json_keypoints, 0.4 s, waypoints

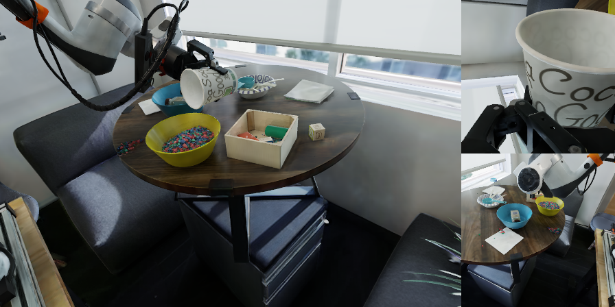R 599 -131 140, 28 -89 -38, -14 35 -93, 70. Camera 229 -579 370, 51 62 -60, 71 -70 -11
{"arm": {"points": [565.7, -24.6, 185.2, 605.3, -146.5, 182.0, 592.2, -115.1, 98.3]}}

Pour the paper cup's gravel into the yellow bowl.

{"arm": {"points": [548.8, -35.3, 186.4, 570.2, -161.4, 179.6, 593.5, -121.3, 102.7]}}
